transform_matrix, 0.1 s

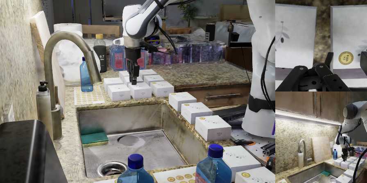R 351 -454 60, 0 0 -100, 15 99 0, 37. Camera 875 772 459, -39 -87 -32, -91 41 0
matrix: -0.989 0.151 -0.005 0.351 0.151 0.989 0.003 -0.454 0.005 0.002 -1.000 0.060; gripper: 0.037

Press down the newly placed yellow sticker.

matrix: -0.989 0.151 0.001 0.350 0.151 0.989 0.000 -0.453 -0.001 0.000 -1.000 0.073; gripper: 0.040
